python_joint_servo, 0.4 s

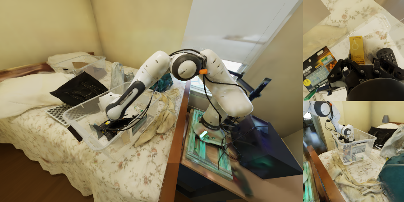R joints 14 52 13 -90 2 125 63, 546 299 29, -31 8 -95, 62 77 -14, 71. Camera 223 556 679, 31 -72 -63, -89 -44 7
arm.servo_j([0.246, 0.915, 0.222, -1.572, 0.039, 2.187, 1.095])
arm.gripper.move(0.071)

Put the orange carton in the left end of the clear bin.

arm.servo_j([0.225, 0.753, 0.233, -1.637, 0.054, 2.092, 1.085])
arm.gripper.move(0.070)
